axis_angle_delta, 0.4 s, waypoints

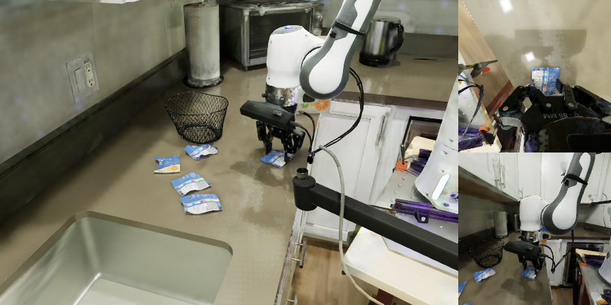R 402 149 10, 0 0 -100, 100 -6 0, 56. Camera 5 924 540, 50 -69 -52, -81 -59 0

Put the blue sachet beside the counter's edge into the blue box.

position: 1.9 -7.3 11.0; rotation: -0.81 -0.44 0.38 22.5; gripper: 1.6
